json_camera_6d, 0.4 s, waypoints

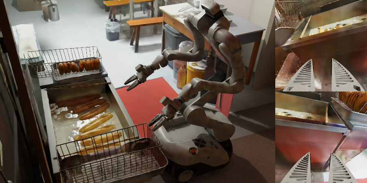R -81 -40 2211, -78 57 25, -28 -68 68, 62. L 89 226 1800, -72 69 1, -30 -32 90, 59. Base. Camera 1173, 0 -83 -56
{"right": {"position": [-0.081, -0.040, 2.211], "rotation": [-0.559, -0.462, -0.689, -0.277, -0.679, 0.680], "gripper": 0.062}, "left": {"position": [0.089, 0.226, 1.800], "rotation": [-0.623, -0.648, -0.438, -0.298, -0.321, 0.899], "gripper": 0.059}, "base": [0.000, 0.000, 0.000]}

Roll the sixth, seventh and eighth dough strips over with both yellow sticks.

{"right": {"position": [-0.135, -0.102, 2.154], "rotation": [-0.412, -0.532, -0.740, -0.229, -0.726, 0.649], "gripper": 0.039}, "left": {"position": [0.042, 0.187, 1.722], "rotation": [-0.524, -0.775, -0.354, -0.301, -0.221, 0.928], "gripper": 0.038}, "base": [0.000, 0.000, 0.000]}
